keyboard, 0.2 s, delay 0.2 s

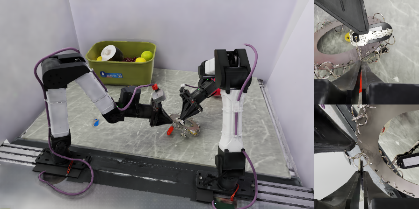R 105 607 676, -76 56 -33, 57 82 8, 4. L 53 612 661, 97 21 11, 12 -1 -99, 2. Camera 705, 0 62 78, 100 0 0

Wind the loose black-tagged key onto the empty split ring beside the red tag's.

R> a1 w1 x4 L> x2
